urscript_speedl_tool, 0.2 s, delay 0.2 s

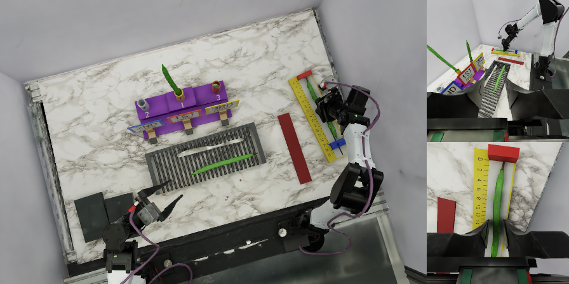R 401 1308 278, -32 79 52, 85 0 52, 36. L -116 1044 -23, 79 0 62, 62 0 -79, 49. Camera 1342, 0 99 11, 100 0 0

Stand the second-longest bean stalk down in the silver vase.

speedl(in_tool([0.005, 0.003, -0.004, -0.02, 0.03, -0.04]), a=5) # right
rq_move(165) # right
speedl(in_tool([0.000, 0.000, 0.000, 0.00, 0.00, 0.00]), a=5) # left
rq_move(111) # left
